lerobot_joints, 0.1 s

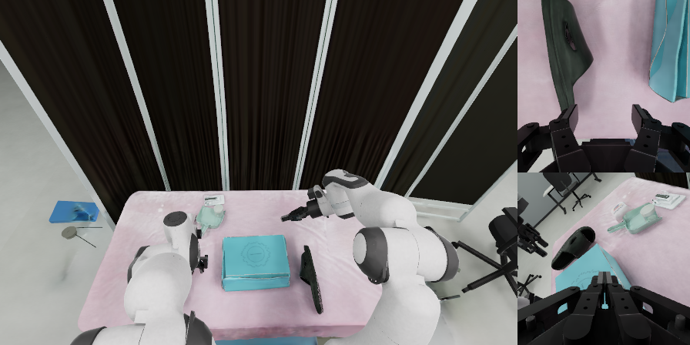R joints -19 21 16 -117 61 109 -139, 558 -89 220, -6 89 -46, 79 -25 -57, 2. L joints 21 -21 -18 -162 -11 140 -34, 348 279 170, -3 -1 -100, 3 -100 1, 60. Camera -106 48 1165, 70 -2 -71, 0 -100 2
{"right_j1.pos": -18.8, "right_j2.pos": 21.4, "right_j3.pos": 15.6, "right_j4.pos": -116.9, "right_j5.pos": 61.1, "right_j6.pos": 108.8, "right_j7.pos": -139.4, "right_grip.pos": 2, "left_j1.pos": 21.2, "left_j2.pos": -21.3, "left_j3.pos": -18.3, "left_j4.pos": -162.3, "left_j5.pos": -10.9, "left_j6.pos": 139.6, "left_j7.pos": -34.1, "left_grip.pos": 71}

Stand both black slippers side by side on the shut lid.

{"right_j1.pos": -19.2, "right_j2.pos": 21.3, "right_j3.pos": 15.8, "right_j4.pos": -116.8, "right_j5.pos": 61.1, "right_j6.pos": 107.9, "right_j7.pos": -139.3, "right_grip.pos": 0, "left_j1.pos": 22.3, "left_j2.pos": -24.7, "left_j3.pos": -17.3, "left_j4.pos": -163.5, "left_j5.pos": -10.2, "left_j6.pos": 139.1, "left_j7.pos": -33.6, "left_grip.pos": 71}
